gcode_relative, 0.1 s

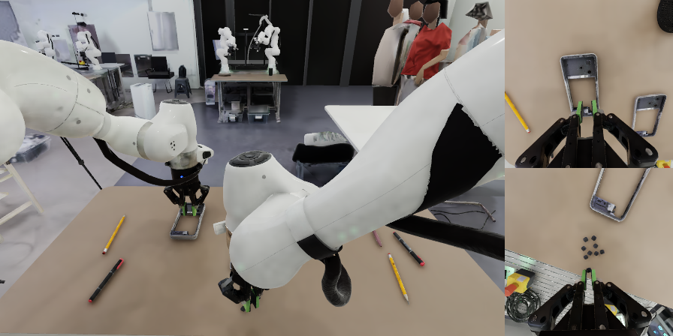R 303 0 51, 1 0 -100, 46 -89 0, 9. L 617 197 60, 2 1 -100, 1 -100 -1, 18. Camera -104 -9 585, 89 1 -46, 1 -100 0

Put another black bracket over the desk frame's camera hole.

T1 G91 G1 X-0.3 Y0.3 Z-0.3 A0.0 B0.0 C0.0 S0.1
T2 G91 G1 X0.0 Y0.0 Z0.0 A0.0 B0.0 C0.0 S18.0
